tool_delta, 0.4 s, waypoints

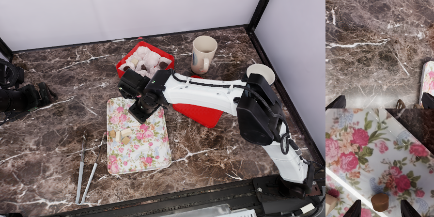R -78 674 354, -27 94 20, 64 2 77, 50. L -387 575 336, 13 88 46, 91 -29 29, 95. Camera 716, 0 88 48, 100 0 0

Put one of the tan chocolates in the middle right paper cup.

R488500513498496498501 L500500500500500500500
